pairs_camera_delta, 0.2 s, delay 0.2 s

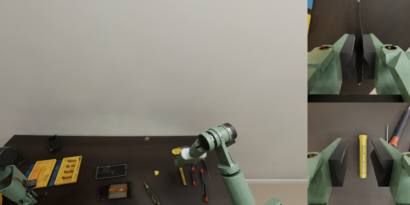R 146 301 727, -5 55 84, 100 -5 9, 25. L -532 425 644, 0 80 60, 51 51 -69, 8. Base. Camera 793, 1 -80 -61

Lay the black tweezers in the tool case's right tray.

R: grip=-1 | L: position x=+10 y=-32 z=+36 rotation rx=-0.2 ry=-20.2 rz=-16.4 grip=-5
